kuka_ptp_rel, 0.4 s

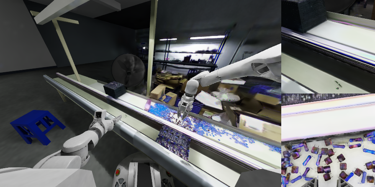R joints 46 -43 -152 -78 10 28 49, 385 -335 163, 1 0 -100, 65 76 0, 22. L joints 110 0 -2 -162 -1 60 -1, 311 239 256, 89 0 -46, 0 -100 0, 118. Base. Camera -116 26 709, 86 0 -51, 0 -100 0

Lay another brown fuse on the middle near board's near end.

R: PTP_REL {A1 -1.57, A2 0.84, A3 0.72, A4 3.60, A5 -0.48, A6 2.85, A7 -0.49}
R: GRIP(24.0)
